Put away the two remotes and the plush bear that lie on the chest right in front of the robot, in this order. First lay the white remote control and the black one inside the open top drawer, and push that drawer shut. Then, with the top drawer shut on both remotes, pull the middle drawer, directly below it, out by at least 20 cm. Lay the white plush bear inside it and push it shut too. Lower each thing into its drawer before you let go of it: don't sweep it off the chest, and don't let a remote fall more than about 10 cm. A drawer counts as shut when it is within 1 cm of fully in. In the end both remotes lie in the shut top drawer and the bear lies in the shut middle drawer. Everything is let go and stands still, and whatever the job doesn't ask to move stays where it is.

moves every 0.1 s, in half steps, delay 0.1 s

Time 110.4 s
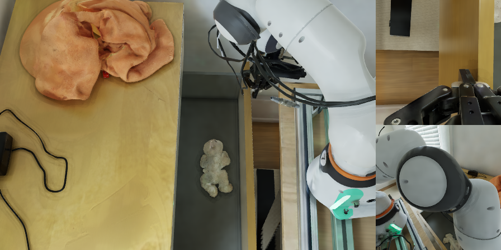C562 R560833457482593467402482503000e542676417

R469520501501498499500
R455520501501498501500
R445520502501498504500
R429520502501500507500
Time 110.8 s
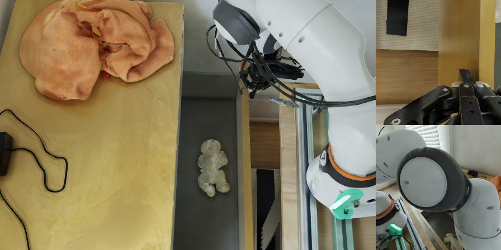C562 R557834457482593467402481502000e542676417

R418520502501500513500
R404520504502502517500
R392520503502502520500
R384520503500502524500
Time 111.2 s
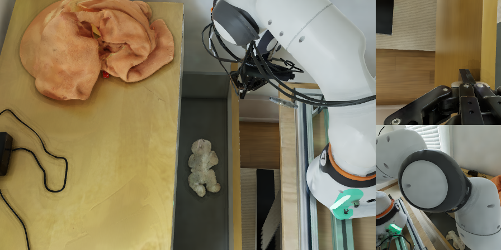C562 R548835457477592467403476502000e542676417

R381518503500500527500
R406518501500500521500
R408520503506504530500
R408522503511506539500
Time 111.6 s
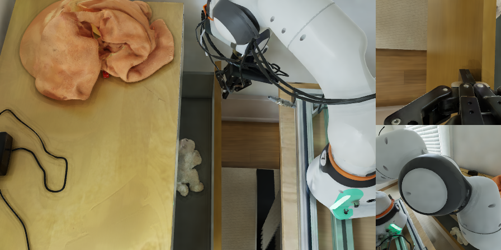C562 R534835458467589468406466502000e543676418

R402526502513508547500
R397526502515508552500
R397528502513508550500
R398528501513508547500
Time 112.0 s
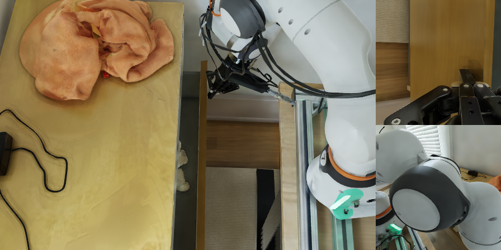C562 R521835458447581476416446502000e547678421

R408528500510506537500
R418528499507504529500
R431528498505502517500
R439528499502500509500
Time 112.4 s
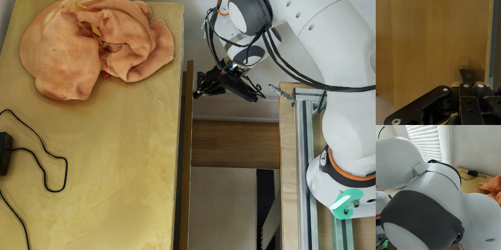C562 R510836459433571482427432502000e552681423

R448528496
R454528494
R458530490e489534488
R461532487e488534487
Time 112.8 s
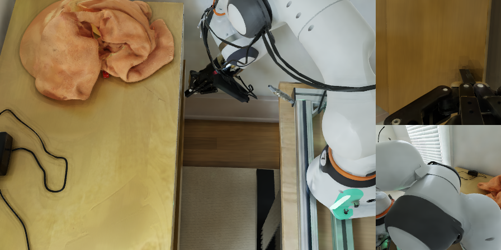C562 R503835461430569483430429500000e552683423

R471534486
R471534486
R475536485496502496500
R471534486496502496500
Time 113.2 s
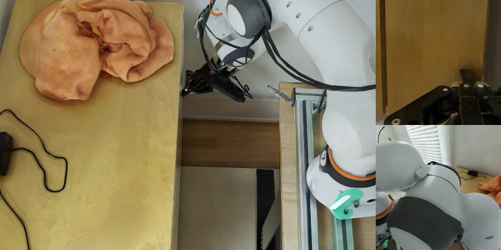C562 R500835461429568483431428500000e551683422

R465534486
R460534485
R454534485
R453532484
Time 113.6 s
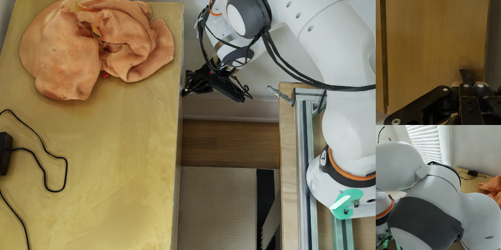C562 R500835461430569484430429501000e551683422

R453532484
R454530482
R454530482
R453530481
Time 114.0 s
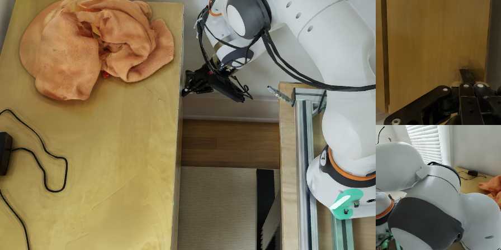C562 R500836461430569484430429501000e551683423

R453530481
R453530481
R453530481
R474528480
R494526481
R525524480
R553522478
R572520478
R586518476495496491537
R585514474492494485537
R574510471491492481534
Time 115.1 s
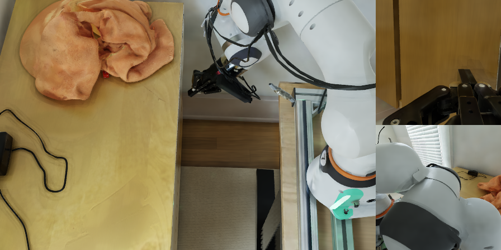C562 R508837462430570485429429502007e554683424

R552506469491492484525
R545506467488492481540
R543508467487492480540
R540512467488492478540
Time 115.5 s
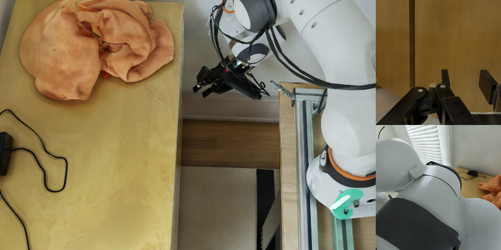C562 R515836462434573483426433501045e555681425

R538514468488492478538
R537514466490492477529
R538516468490492477519
R538516471490494477510
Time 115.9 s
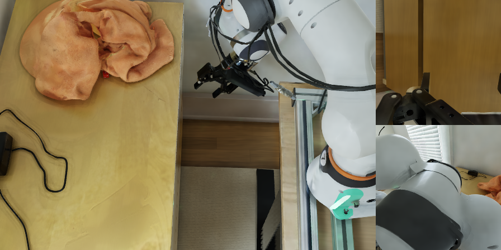C562 R518835462438575479423437502082e553679424

R534516472492494480500
R527516473495496483500
R522518474495496486500
R522518474495496486500
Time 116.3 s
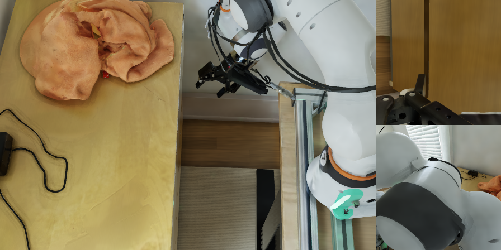C562 R520835461440577478421439502088e552678423

R521518476495496486500
R522518477495496486500
R517516480496496487500
R509514486498498491500
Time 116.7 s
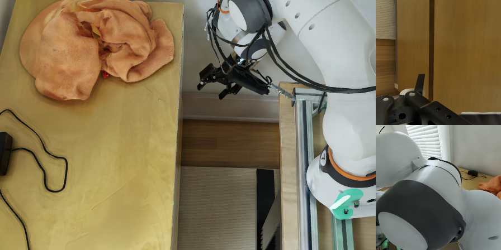C562 R521835459443579476419442502088e551678423

R505510493
R503506500
R503504503
R504504504
